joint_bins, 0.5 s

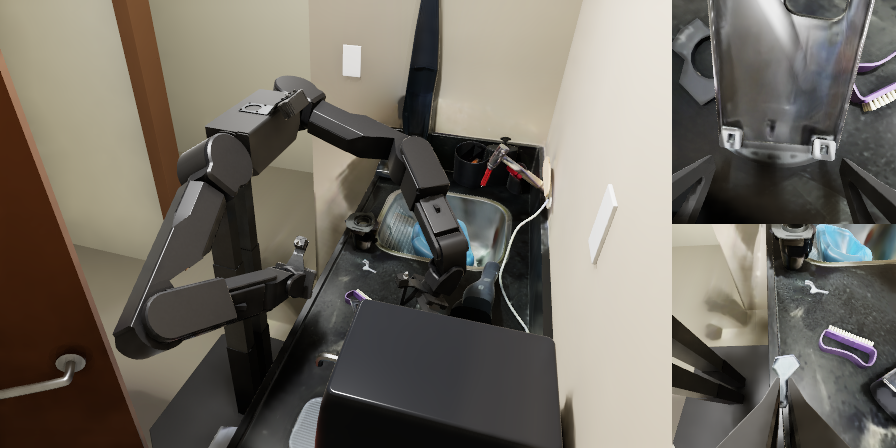R joints -33 69 83 -130 -37 18 14, 279 -117 139, 2 82 -58, 100 -3 -1, 6. L joints 74 6 -107 45 -10 -68 39, 543 -71 61, -42 -28 -86, -56 83 0, 99. Torso joints 0. Base. Camera 687 -985 959, -29 77 -56, 94 35 0

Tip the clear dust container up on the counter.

128 128 128 128 128 128 128 6 124 130 127 126 127 130 127 255 128 128 128 128
